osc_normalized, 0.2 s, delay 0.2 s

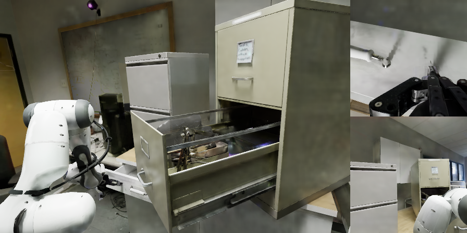R 517 331 -83, 79 -18 -59, 4 97 -25, 0. Camera -168 -551 589, 81 54 -24, 54 -84 -5

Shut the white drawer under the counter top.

[0.165, 0.012, 0.002, -0.011, -0.050, 0.027, 1.00]
